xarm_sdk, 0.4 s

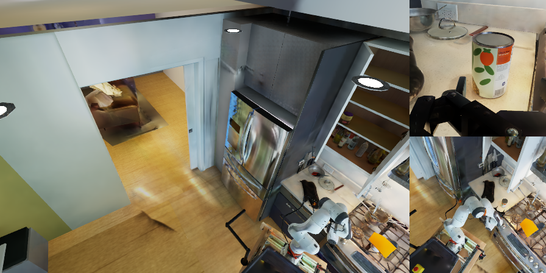R 587 -201 96, 98 7 -20, 8 -100 0, 88. Camera -1034 161 2027, 58 49 -65, 65 -76 0
arm.set_servo_cartesian([586.9, -200.7, 96.3, -179.6, -78.2, 4.0])
arm.set_gripper_position(850)

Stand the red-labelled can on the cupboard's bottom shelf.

arm.set_servo_cartesian([657.8, -194.9, 79.4, -179.9, -78.1, 4.4])
